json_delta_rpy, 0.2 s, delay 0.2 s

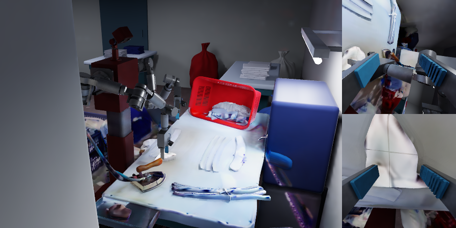R 347 -73 32, -1 0 -100, 6 -100 0, 73. L 401 10 280, 31 -85 -43, 15 -40 90, 73. Camera 953 -1612 899, -32 88 -34, 94 34 0

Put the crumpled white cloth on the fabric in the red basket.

{"right": {"grip": 0.92}, "left": {"grip": 1.00}}
